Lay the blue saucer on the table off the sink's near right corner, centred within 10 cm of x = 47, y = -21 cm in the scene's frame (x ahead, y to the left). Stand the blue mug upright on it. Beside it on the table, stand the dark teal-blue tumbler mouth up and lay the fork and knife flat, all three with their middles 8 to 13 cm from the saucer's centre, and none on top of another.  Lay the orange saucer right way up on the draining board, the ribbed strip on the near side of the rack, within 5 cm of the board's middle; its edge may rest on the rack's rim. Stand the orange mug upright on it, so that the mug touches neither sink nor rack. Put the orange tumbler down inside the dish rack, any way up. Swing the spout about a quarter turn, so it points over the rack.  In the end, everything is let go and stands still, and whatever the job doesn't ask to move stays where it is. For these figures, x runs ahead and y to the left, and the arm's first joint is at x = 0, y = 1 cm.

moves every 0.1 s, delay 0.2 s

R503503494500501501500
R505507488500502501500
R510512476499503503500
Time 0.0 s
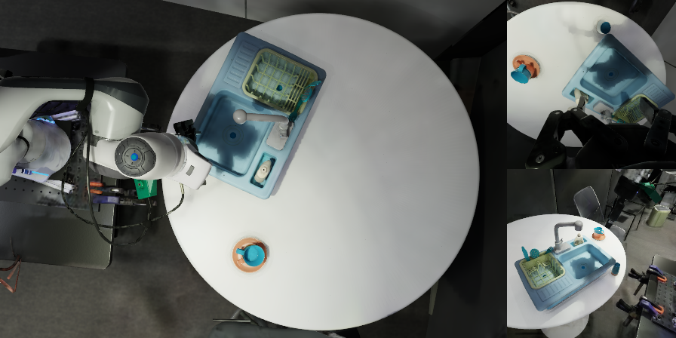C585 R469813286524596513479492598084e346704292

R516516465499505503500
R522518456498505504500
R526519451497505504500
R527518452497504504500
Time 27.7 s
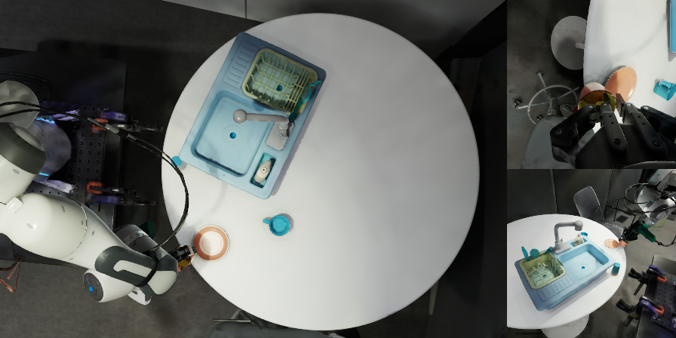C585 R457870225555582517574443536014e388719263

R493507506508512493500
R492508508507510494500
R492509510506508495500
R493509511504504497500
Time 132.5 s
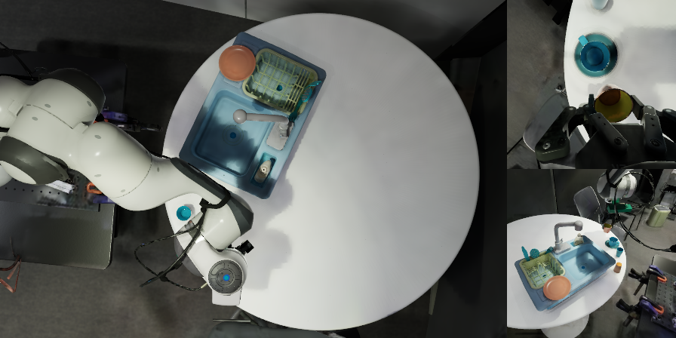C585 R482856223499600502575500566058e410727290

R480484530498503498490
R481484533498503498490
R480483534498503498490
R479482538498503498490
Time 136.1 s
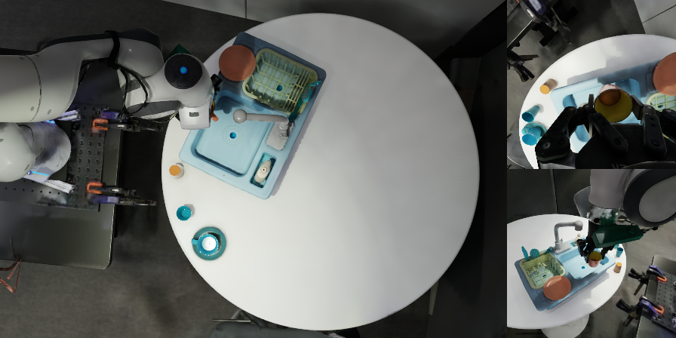C585 R468835321502600500568499574058e370706297

R522502534499505502490
R524504535499504502490
R527505537499504502490
R530505542499504502490
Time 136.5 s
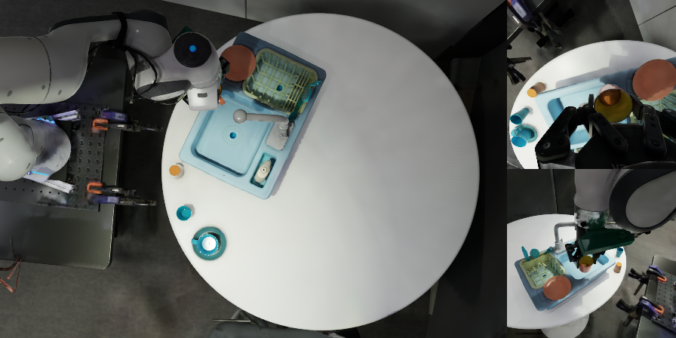C585 R473834331502600500567499574058e374707303

R525505534499504502490
R528507534499504502490
R530509535499504502490
R529509532500504502490
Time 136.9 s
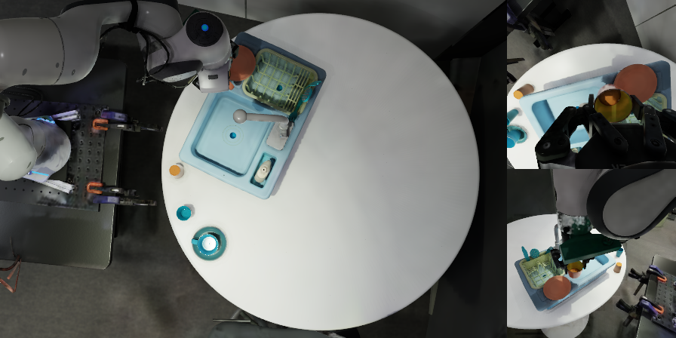C585 R478835341501600500566499575058e380709309

R529513531500503502490
R526516527499503501490
R521515521499503501490
R516517515499503501490
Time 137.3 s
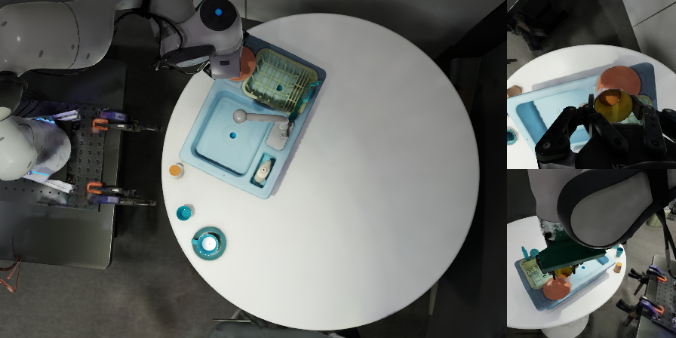C585 R485837348501600500566499575058e385713315

R512517511500503501490
R510517508501503501490
R510516507501503501490
R510512507
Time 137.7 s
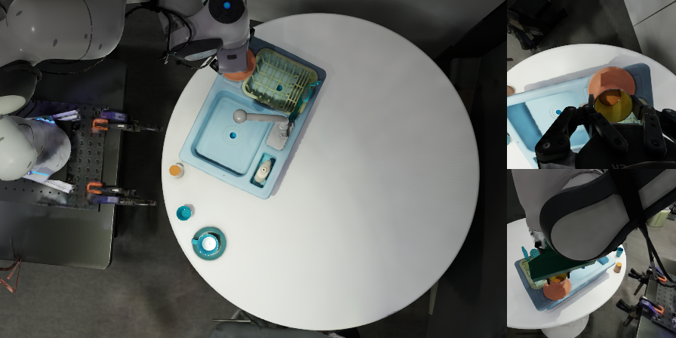C585 R486841351500600499566501575058e389715319

R511512507
R510512506
R510513506
R510513505
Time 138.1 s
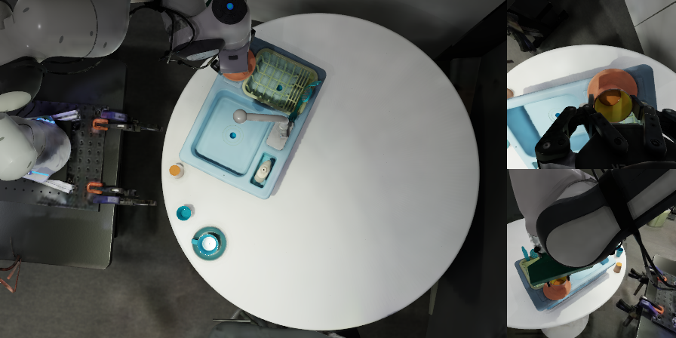C585 R487844351499600499567502574058e390717320

R510511505
R510508505
R510506505
R510504505
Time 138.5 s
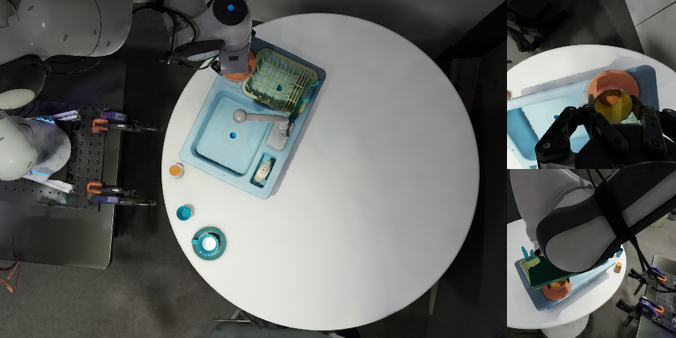C585 R487846351499600499567502574058e391717321

R510504505
R508504504
R506503502
R504502500
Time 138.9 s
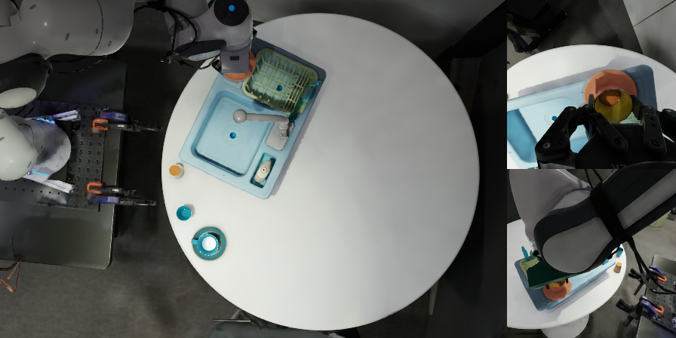C585 R488846352499600500568500574058e392718322

R502500499
hold
hold
hold
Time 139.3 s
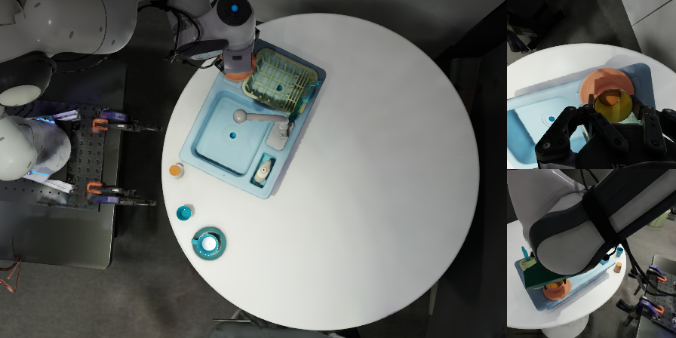C585 R489847352500600500568500573058e393719323

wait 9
R498499500
R498499500
R498499500
R498499500
R498499500500500500526
R498499500500500500526
R498499500500500500526
R498500500500500500520
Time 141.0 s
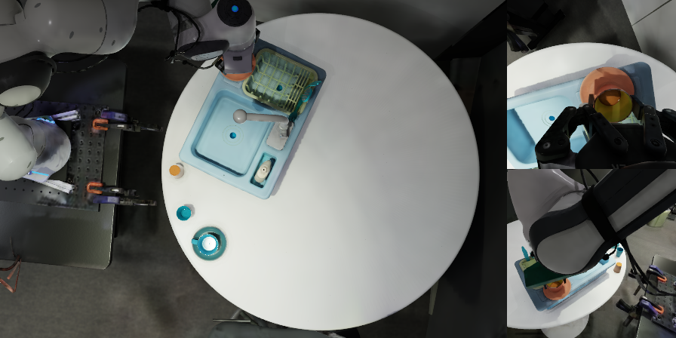C585 R489847352500600500568500573063e393719323

R498500500500500500512
R498501500
hold
hold
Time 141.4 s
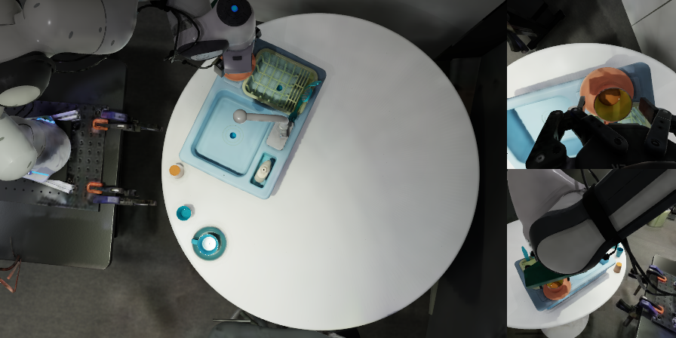C585 R489847352500600500568500573084e392719322

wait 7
R501492500
R501485500
R500474500
R499467499499498500500
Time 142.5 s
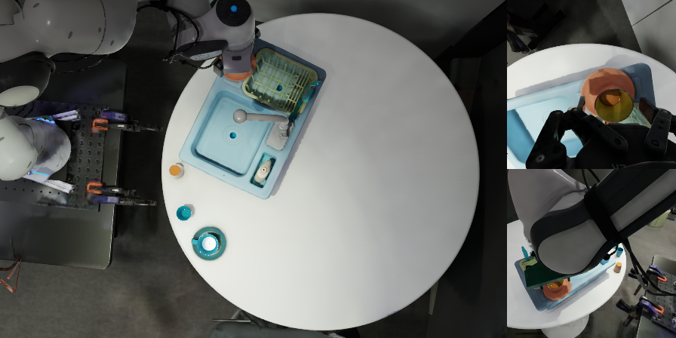C585 R489846352500600500568500573084e392718322

R496467495499495501500
R495470492498493501500
R490475483498488501500
R485479475498485501500
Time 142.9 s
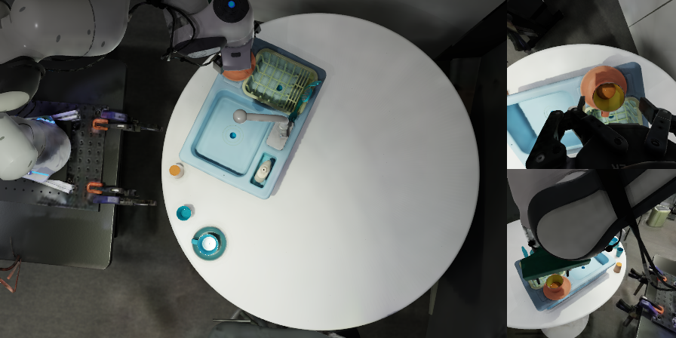C585 R489837353501600502566498575084e388715319

R477485465498483502500
R472489458498482502500
R471491457498483501500
R471495456498483501500
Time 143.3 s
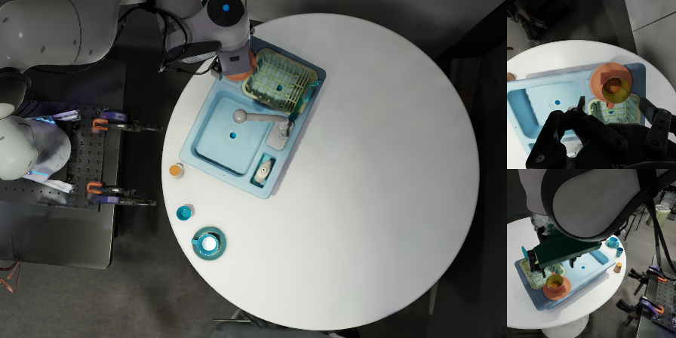C585 R485832346501600501554499584084e384712313

R471497456499483500500
R472499455499483500500
R481499466500488499500
R481501466500488498500
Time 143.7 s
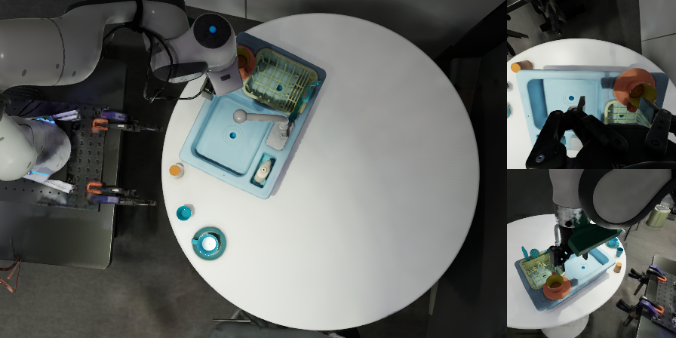C585 R477832333498600500539500592084e378708306

R481502465500487498500
R479504459499485498500
R485502467499489498500
R484502466499489498500
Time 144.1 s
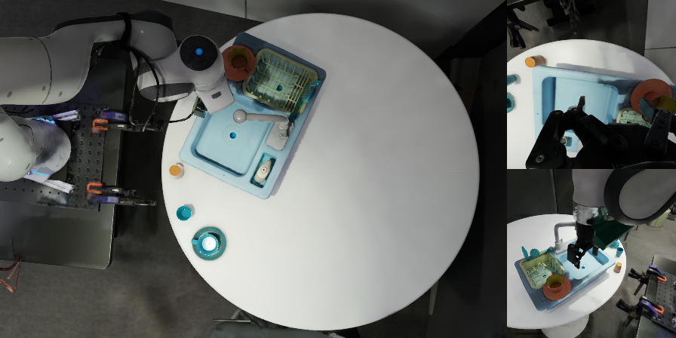C585 R470834324498600501528500596084e372706300

R483503464499487498500
R480505459499485498500
R486503467499489498500
R486504466500489498500
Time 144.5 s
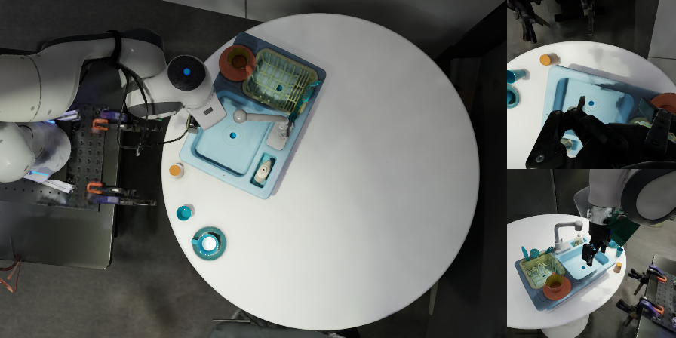C585 R464836315498600500516500599084e368705295

R485505464500488497500
R482508458499486497500
R487505466499489498500
R486506466499488498500
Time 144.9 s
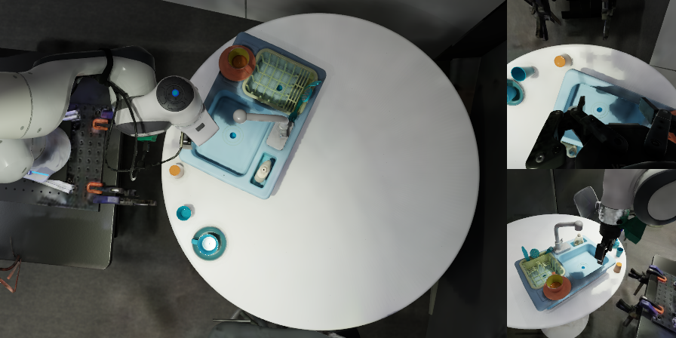C585 R458839306498600501505499600084e364705290

R486507465499487497500
R484511459499485497500
R489507466499489498500
R488510466499488498500
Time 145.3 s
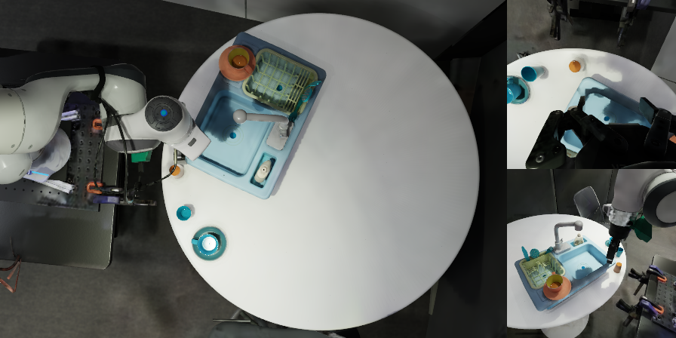C585 R452843297498600501492499600084e361705287

R490511467499487497500
R490514466499486497500
R492511470498489498500
R495511474498490498500
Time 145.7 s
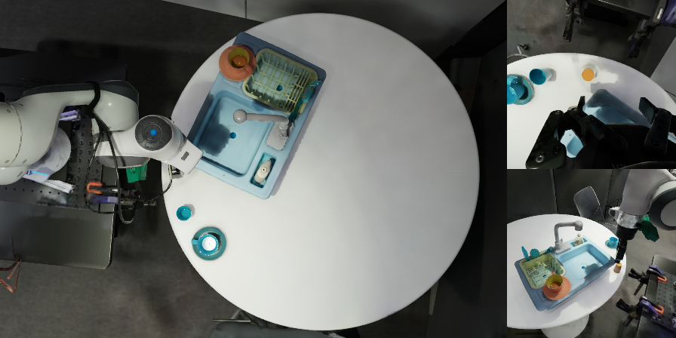C585 R447847289498600502480498598084e359705285

R499511478498491498500
R501511479498491498500
R502512479497493499500
R503511481497494499500
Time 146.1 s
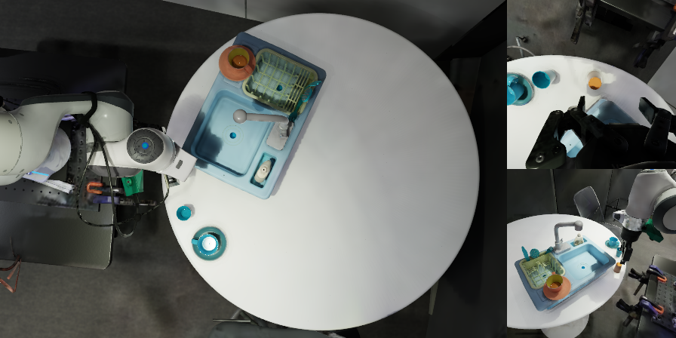C585 R444851285499600503471497596084e360705284

R505508483497496499500
R506508485497496499500
R507508486497496499500
R507509487498496499500
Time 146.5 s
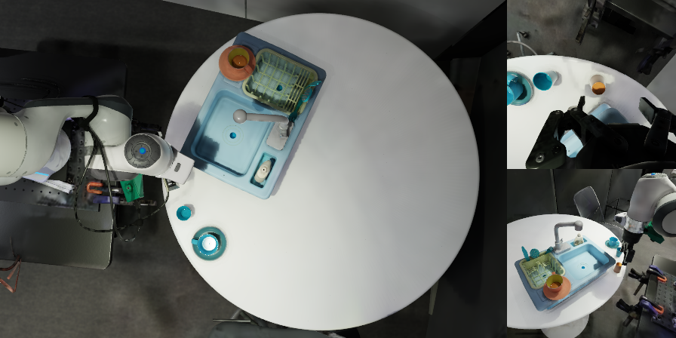C585 R442853283499600502466498594084e361705285

R507509488498496499500
R508507489498497499500
R508504490
R509502491
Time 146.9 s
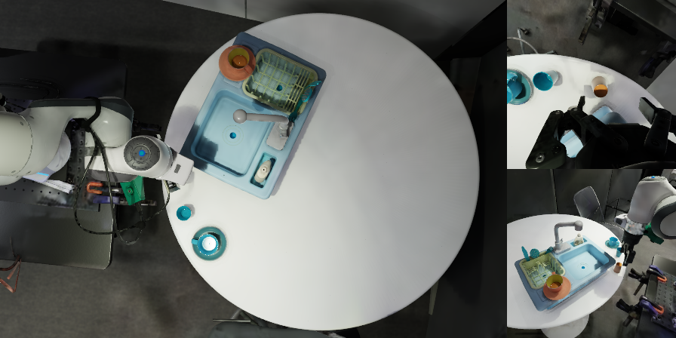C585 R442856282499600502462498593084e363705286

R509501492
R509501492
R509501492
R508500492
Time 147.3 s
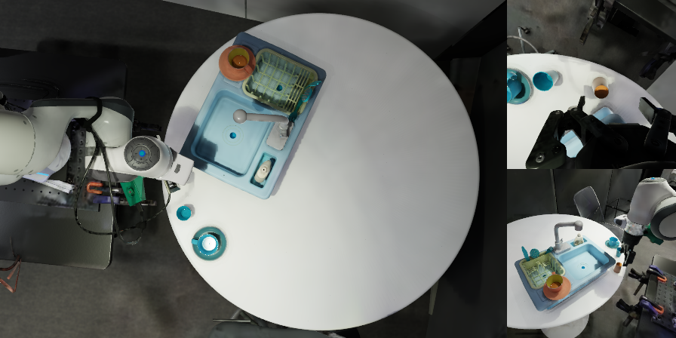C585 R442856282500600501462498592084e365705286

R507500493
R506499495
R504499497
hold
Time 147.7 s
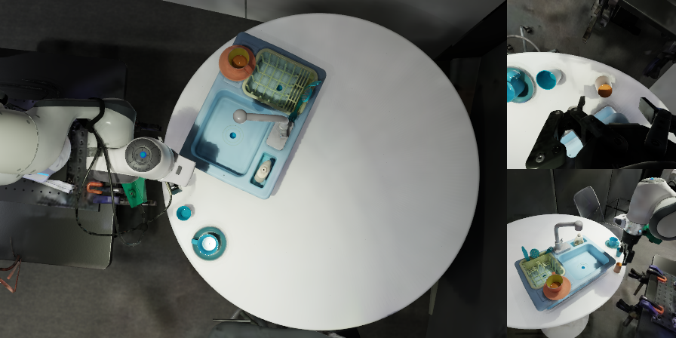C585 R444856280500600500462500592084e366705287

hold
hold
R498500502
R498500502
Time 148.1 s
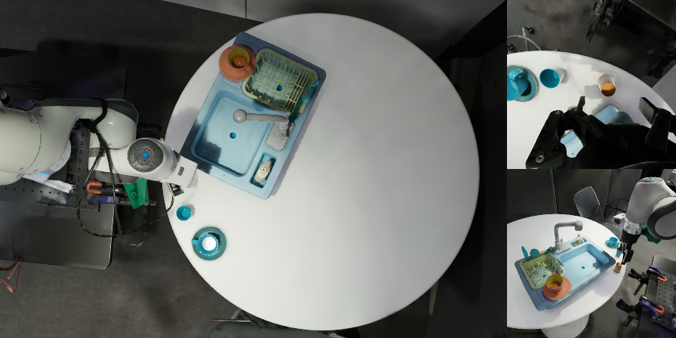C585 R444856280500600500462500592084e367705287

R498500502
R498500502
R498500502
R498500502
R498500501
R498500501
R498500501
R498500501
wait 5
R500509500500501500476
R499519499500501500476
R500519498500500500479
R502524494498499500488
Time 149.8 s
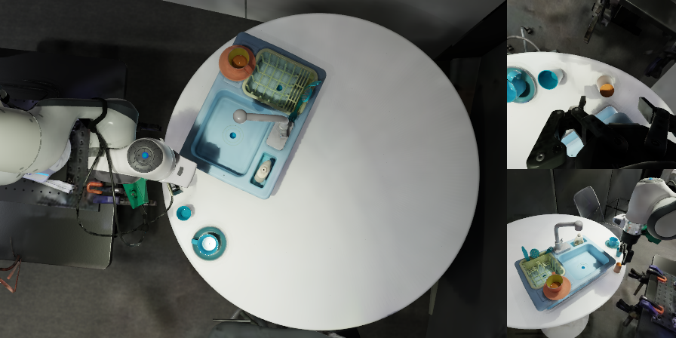C585 R443857281500600502463498593072e368706288

R503525491497499500500
R504525490496499499500
R505523490495498499500
R506520490495498499500
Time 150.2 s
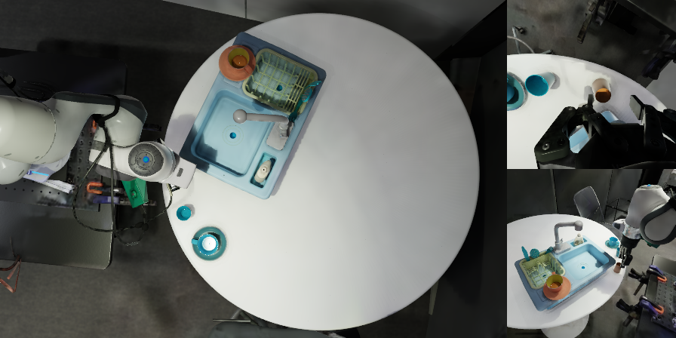C585 R442863282499600504464496593060e374707293

R507514491495498499500
R509512490496499499500
R509511489496499499500
R509511489497499499500
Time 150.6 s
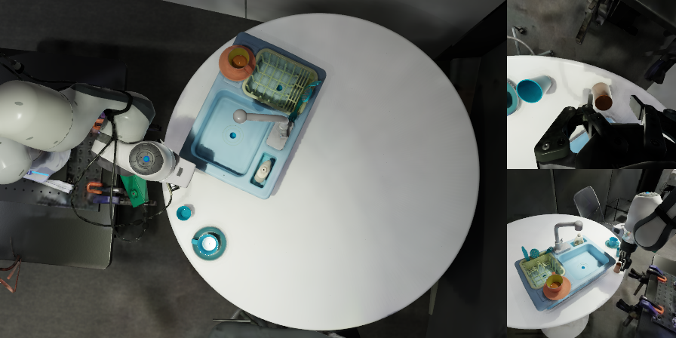C585 R441867282499600503463497593060e380708298

R508513488496499499500
R508511488496499499500
R508509489496499499500
R508506489497499499500
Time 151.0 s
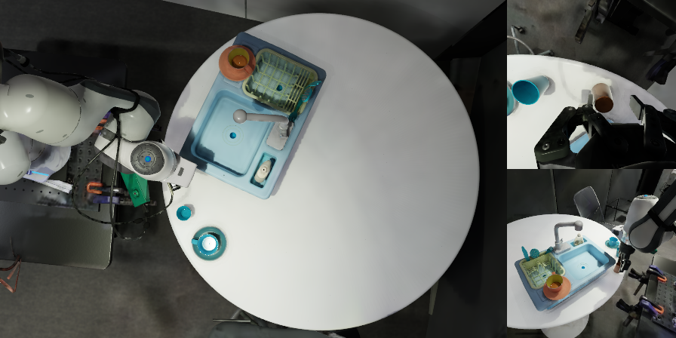C585 R442870282499600503462497593060e383709300

R508504489497500499500
R508503489497500498500
R508503490497500498500
R506503492
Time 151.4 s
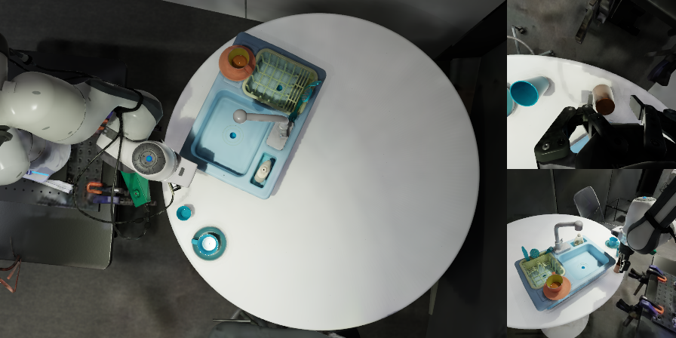C585 R442870281499600502462498593060e385710301

R504503494
R502502497
hold
hold
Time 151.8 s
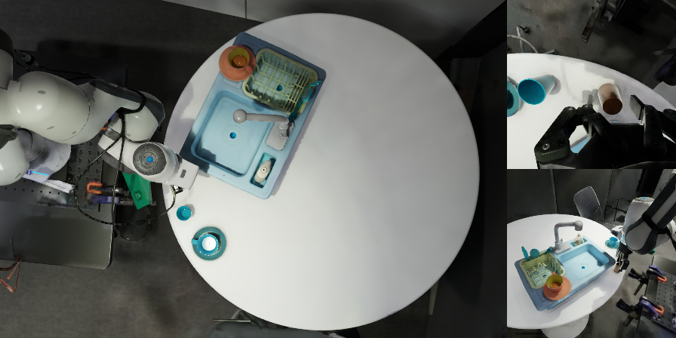C585 R444871279500600500462500593060e386711301

hold
hold
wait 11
R500499501501500500460
R499499501500500500460
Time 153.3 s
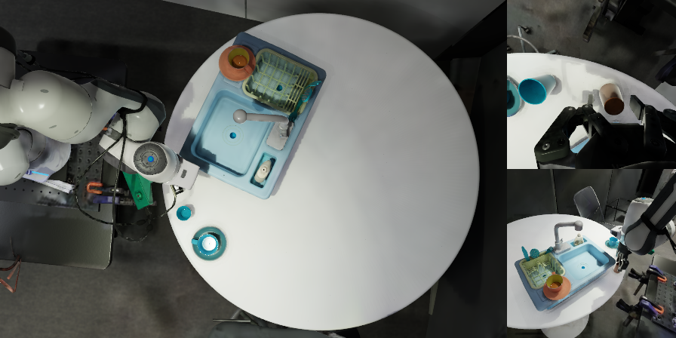C585 R444871279500600500462500593060e387711302

R499500501500500501460
R499500500500500501460
R498500500500500501460
R498500500500500501467
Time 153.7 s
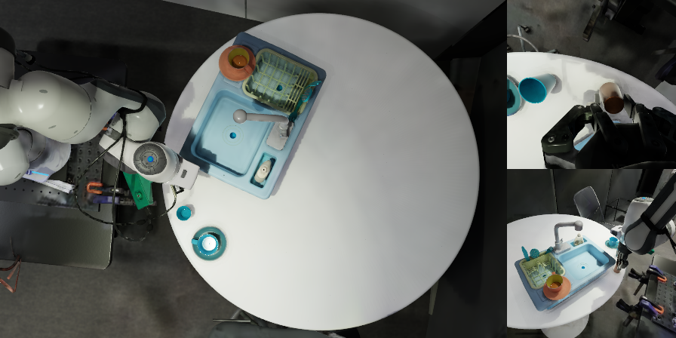C585 R444871279500600500462500593034e387711302

R498500500500500501467
R498500500500500501467
hold
hold
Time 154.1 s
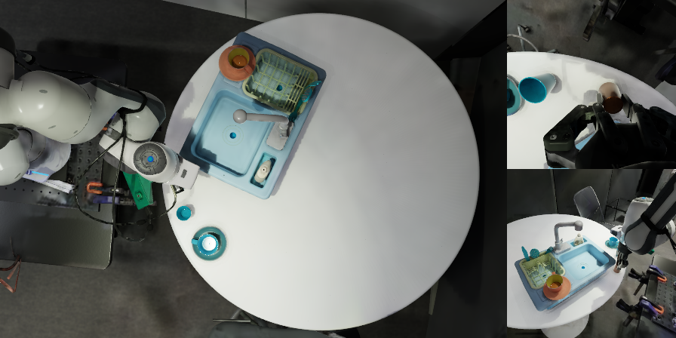C585 R444871279500600500462500592033e387711302

hold
hold
hold
hold
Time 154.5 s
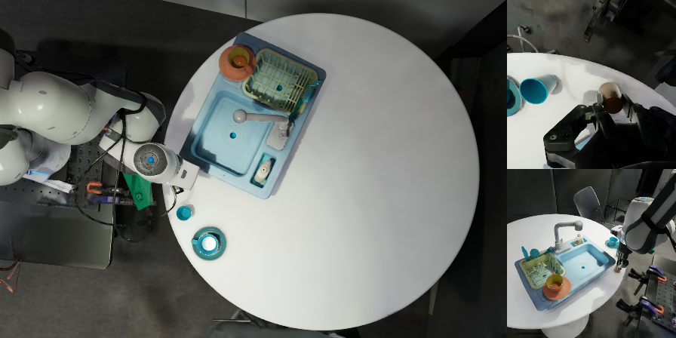C585 R444871279500600500462500592033e387711301

hold
hold
R500492501
R500484500
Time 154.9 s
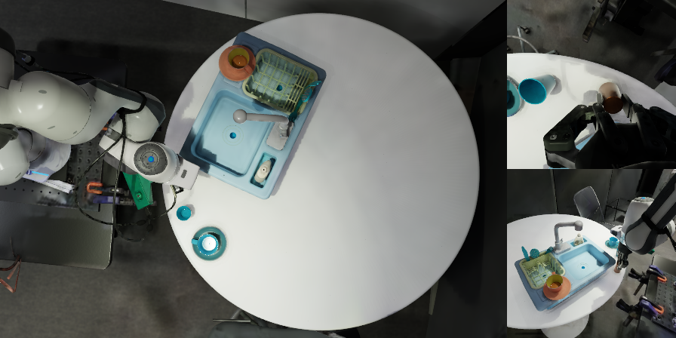C585 R444871279500600500462500593033e386711301

R499477502501501499490
R498472505502503499490
R490470514502507498490
R485469521503510498490
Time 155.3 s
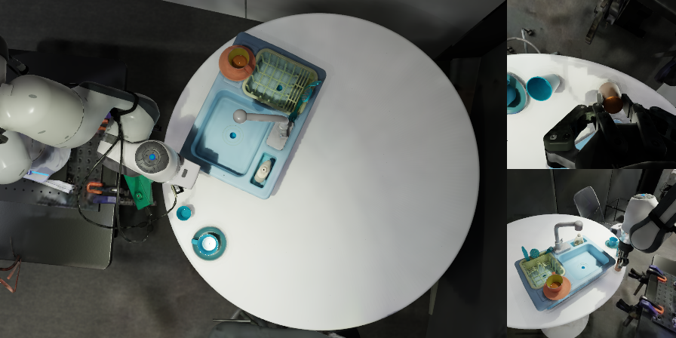C585 R444867278498600498462502593033e380709298

R479467536503513498490
R476464546504514497490
R482460552503515497490
R489458555502515497490
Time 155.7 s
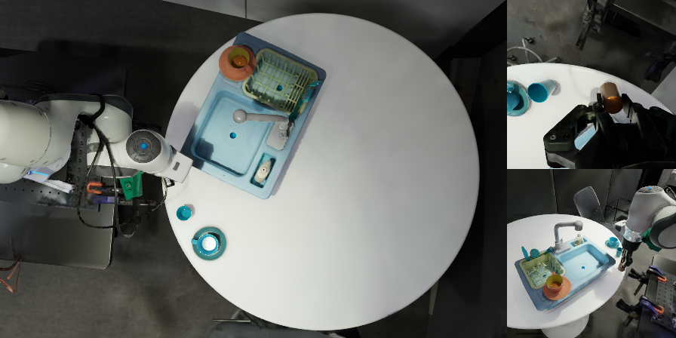C585 R438859286497600498472501596033e366706288

R500460550501514497490
R509465544501512498490
R513471537500511499490
R521475534500511500490
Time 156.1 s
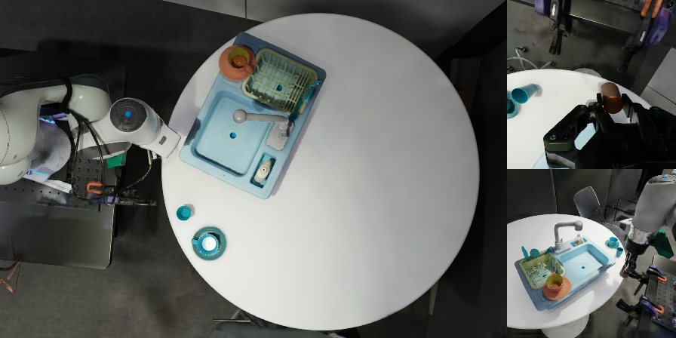C585 R435849303500600500485500599033e352705282

R529476534500510500490
R534477535500509501490
R529484527499507501490
R533488525499507502490
